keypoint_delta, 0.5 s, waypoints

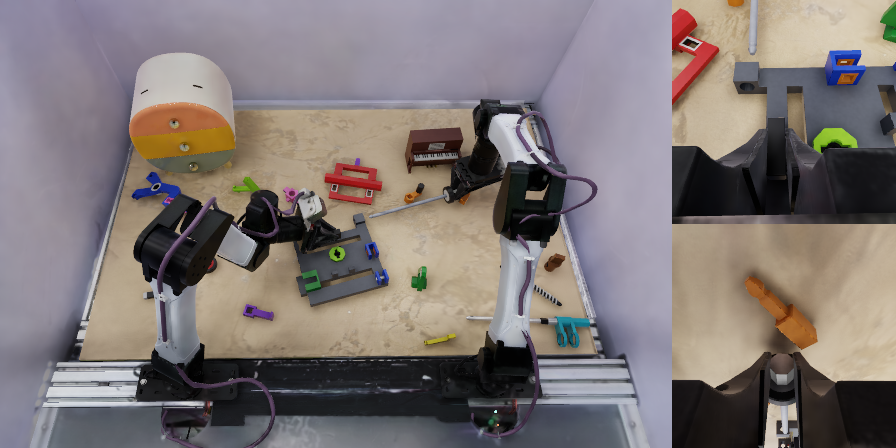R 310 938 615, 2 100 -5, 30 -5 -95, 18. L -4 926 493, 93 25 26, 28 -5 -96, 14. Camera 966, 0 87 49, 100 0 0

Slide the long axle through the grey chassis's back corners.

R500500500505499483495501517 L502484492493504521501498494
